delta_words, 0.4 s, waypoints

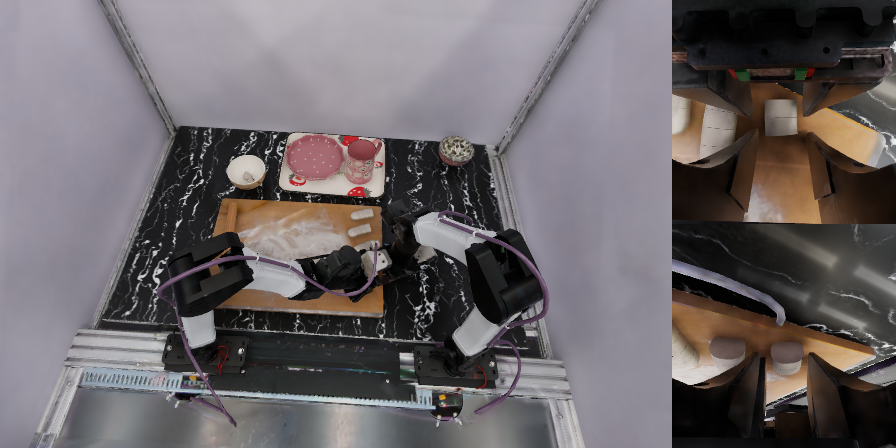R 137 896 371, -14 99 -5, 40 1 -92, 44. L 106 899 352, 74 60 31, 38 0 -92, 45. Camera 934, 2 86 51, 100 -2 0

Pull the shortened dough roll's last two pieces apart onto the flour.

R right 2 down 7 near 4 tipnear 1 open 1 L right 5 up 3 away 2 tipaway 1 ccw 2 tipright 2 open 1
